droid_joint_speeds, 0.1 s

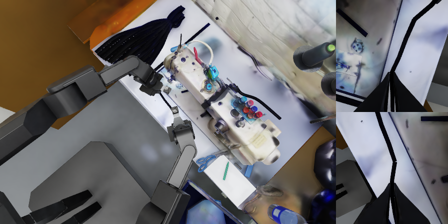R joints -48 9 37 -50 -30 43 66, 564 -54 14, 18 34 -92, 90 -44 1, 8. L joints 62 -10 -41 23 12 -65 -39, 609 125 15, 14 -34 -93, -96 -27 -4, 9. Camera 437 -128 980, 14 15 -98, 74 -67 0

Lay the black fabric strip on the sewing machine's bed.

[0.01, 0.15, 0.19, -0.24, 0.63, -0.03, -0.75, 0.98, -0.30, -0.28, -0.10, 0.79, -0.35, 0.47, 0.50, 0.96]
